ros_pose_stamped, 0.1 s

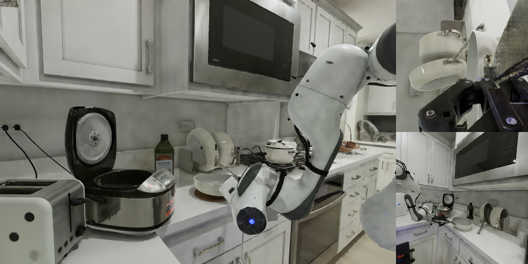R 507 -34 85, 69 -70 -16, -15 7 -99, 13. Camera -9 569 385, 80 -59 -8, -59 -81 2
pose: {position: {x: 0.5071, y: -0.0336, z: 0.0847}, orientation: {x: -0.307, y: 0.695, z: -0.608, w: 0.231}}
gripper: {position: 0.0125}

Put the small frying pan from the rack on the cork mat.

pose: {position: {x: 0.5253, y: -0.0328, z: 0.0979}, orientation: {x: -0.287, y: 0.688, z: -0.620, w: 0.247}}
gripper: {position: 0.0000}
